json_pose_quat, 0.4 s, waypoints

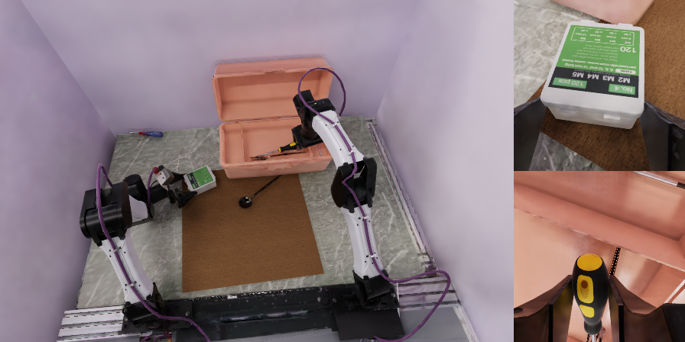R 526 -187 122, 31 -13 -94, -93 -24 -28, 31. L 440 239 38, 52 -84 -13, -85 -52 -2, 85. Camera -117 5 946, 55 -3 -84, -8 -100 -2
{"right": {"position": [0.526, -0.187, 0.122], "rotation": [0.047, -0.768, 0.616, -0.167], "gripper": 0.031}, "left": {"position": [0.440, 0.239, 0.038], "rotation": [0.317, 0.653, -0.372, 0.579], "gripper": 0.085}}

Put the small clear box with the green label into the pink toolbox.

{"right": {"position": [0.538, -0.197, 0.111], "rotation": [0.045, -0.747, 0.633, -0.201], "gripper": 0.000}, "left": {"position": [0.439, 0.234, 0.026], "rotation": [0.335, 0.651, -0.383, 0.564]}}
